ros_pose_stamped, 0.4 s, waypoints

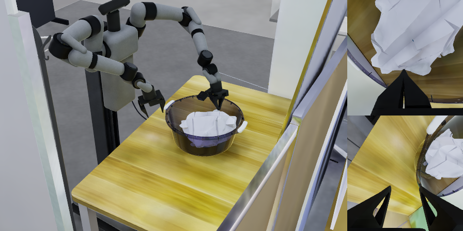R 298 -122 221, 14 16 -98, 64 74 21, 66. L 477 159 158, 26 -11 -96, -90 32 -29, 0. Camera 1215 -1346 1250, -46 69 -56, 83 55 0
right_pose: {position: {x: 0.2985, y: -0.1222, z: 0.2208}, orientation: {x: 0.345, y: 0.933, z: 0.100, w: 0.038}}
right_gripper: {position: 0.0660}
left_pose: {position: {x: 0.4775, y: 0.1593, z: 0.1580}, orientation: {x: -0.569, y: 0.810, z: -0.121, w: 0.078}}
left_gripper: {position: 0.0000}

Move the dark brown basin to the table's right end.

right_pose: {position: {x: 0.2985, y: -0.1221, z: 0.2208}, orientation: {x: 0.349, y: 0.931, z: 0.099, w: 0.037}}
right_gripper: {position: 0.0671}
left_pose: {position: {x: 0.4641, y: 0.1532, z: 0.2317}, orientation: {x: -0.569, y: 0.808, z: -0.123, w: 0.091}}
left_gripper: {position: 0.0494}
